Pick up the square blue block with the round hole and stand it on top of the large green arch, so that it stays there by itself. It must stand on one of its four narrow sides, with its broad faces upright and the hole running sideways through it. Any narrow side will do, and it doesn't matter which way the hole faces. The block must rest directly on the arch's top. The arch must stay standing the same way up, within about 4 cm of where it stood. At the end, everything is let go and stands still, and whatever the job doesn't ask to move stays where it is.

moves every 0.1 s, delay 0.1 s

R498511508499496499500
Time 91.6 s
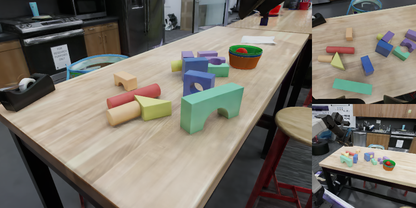C529 R546519357448569551575509565073

R497523516499493498500
R494535523498490497500
R492545526496487495500
R487545527497485496500
R487535521498487497500
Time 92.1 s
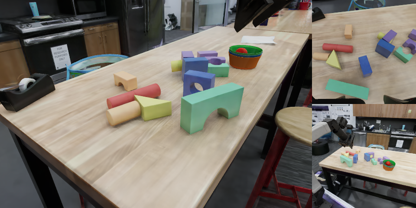C529 R545528364446571545570508571073

R486536520498487497500
R486535519498486498500
R486538521497487497500
R489539519496489497500
R489536515496490497500
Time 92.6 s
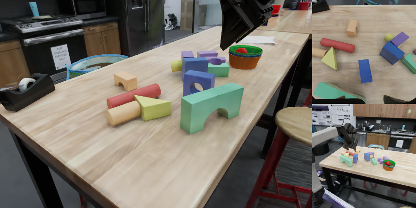C529 R541539372442573537560507580073

R491531511497491498500
R492526509497492498500
R494525508497493498500
R496524507496494498500
R497522506497495498500
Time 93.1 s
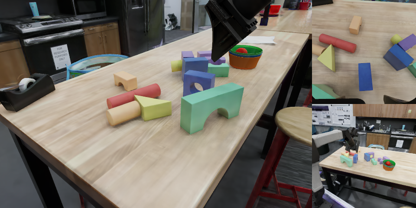C529 R538545375440574531553507584073

R497521506497496498500
R497520505497496498500
R497522505496496498500
R498520504496497498500
R500517503496498498500
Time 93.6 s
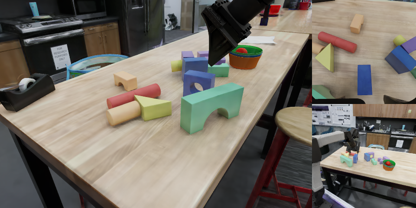C529 R537548377440575529550507586073

R500513502497499498500
R501512501497499499500
R501511501497499499500
R501512501497499499500
R501511501497499499500
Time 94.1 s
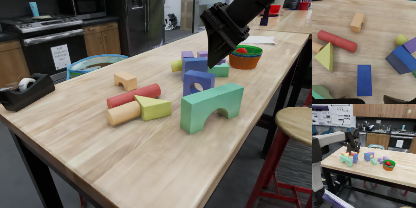C529 R537549378440575528550508586073

R500509500
R500506499
R500503498
R501502498
R501502499
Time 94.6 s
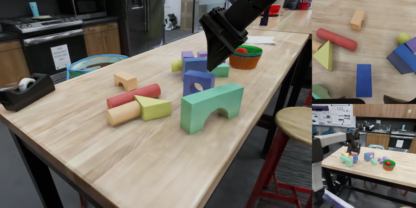C529 R537551378440576526549509587073

hold
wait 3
R497504502
R493509504
R488516507
R484520509
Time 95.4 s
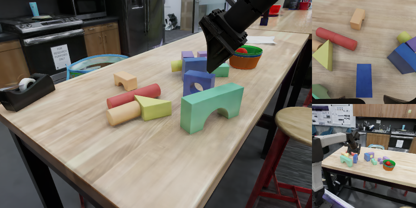C529 R536553379440576526549509587073

R486517508
R486514507
R486510505
R486509505
R488510504
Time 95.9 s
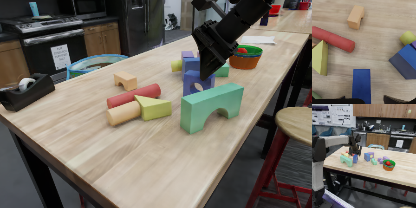C529 R533559381440576525548509587073

R491508504
R491508503
R491507503
R490508503
R491508503
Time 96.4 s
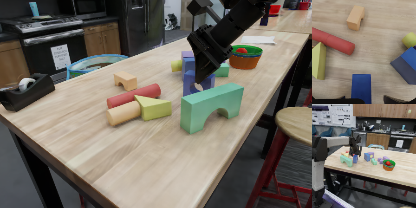C529 R531561383440576525548509587073

R493507502
R494504501
R495503500
R496503499
R496503499
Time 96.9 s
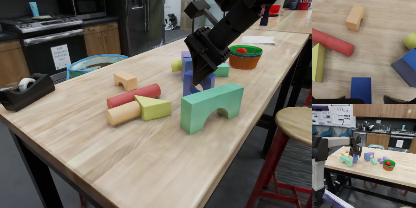C529 R530562384440575526548509587073

R496503499
R497502499
R498502500
hold
hold
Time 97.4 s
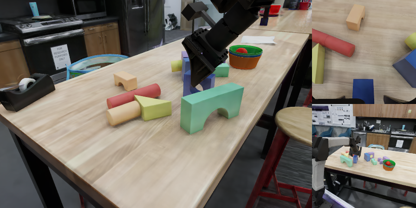C529 R529563383441576526549509586073

hold
hold
R500498500501500500460
R500499500501500500460
R500499500501500500460
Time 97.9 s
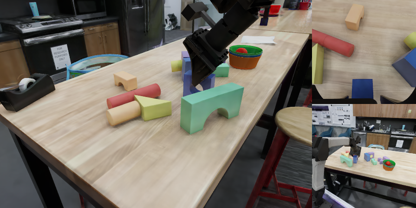C529 R529563383441576527550509586038

R500499500501499500461
R500499499500499500469
R500499499500499500470
R500499499500499500470
R500489499
R500479498
R501456494
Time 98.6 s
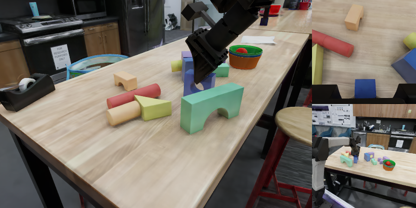C529 R529562383441577526550509586030

R501438491
R504435475
R510444459
R516471445495501496490
R520482443495502496490
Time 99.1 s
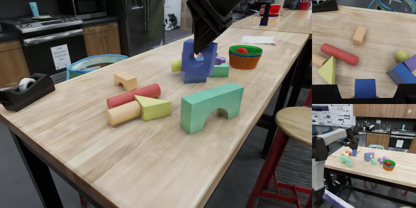C529 R527541377439574528548507588030

R520486450497502497490
R517490461498503498490
R514495472499503499490
R512499477498503499490
R510499481
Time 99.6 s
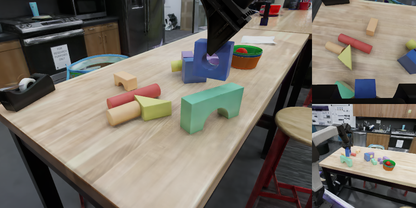C529 R531539362441577526548508587030

R508495485
R507494486
R506493487
R506493488
R505493488
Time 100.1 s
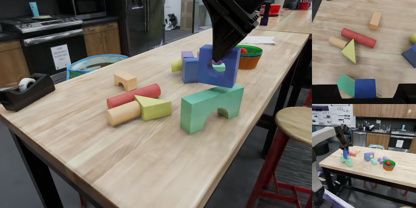C529 R533540357442578525549508587030

R505493491502502502490
R504492494502502502490
R503491497502502502490
R502491499502501502490
R502491499502501502490
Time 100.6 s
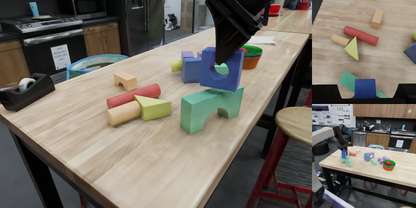C529 R533540355442578525549508587030

R502491499502501502490
R502492499502501502490
R501493499
R500496500
hold
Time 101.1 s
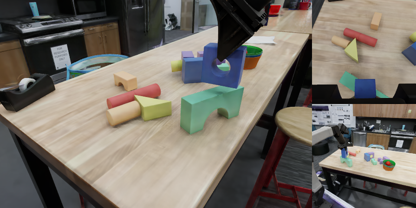C529 R534538354441576527549508587030

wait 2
R497503501
R495505501
R495506502
R495509502
R496513502
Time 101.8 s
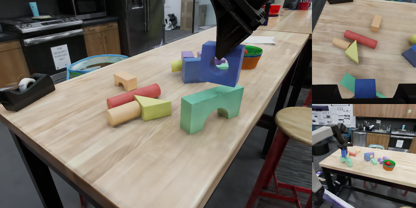C529 R533537355440575528549507587030

R496513501
R496514501
R496514502
R497514502
R498515502
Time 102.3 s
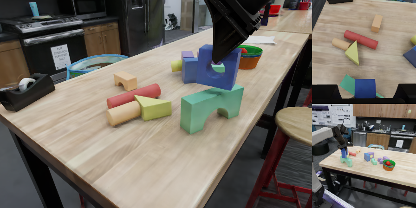C529 R531540355440575528549507587030

R498515501
R498513501
R499512501
R499510501
R500511501
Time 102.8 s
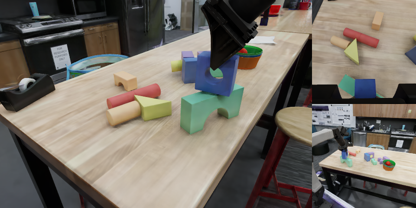C529 R531543355441576527549507587030

R500512500
R501511500
R501509499
R501511499
R500500500500500500490
